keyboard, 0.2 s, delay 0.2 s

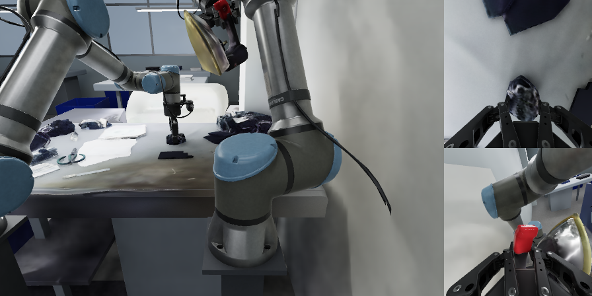R 21 -68 814, 34 40 -85, -92 34 -21, 36. L -221 394 1088, 0 100 0, 27 0 -96, 56. Camera 412, 0 37 93, 100 1 0

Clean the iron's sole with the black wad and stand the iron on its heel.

R> x36 L> r20 s1 x40
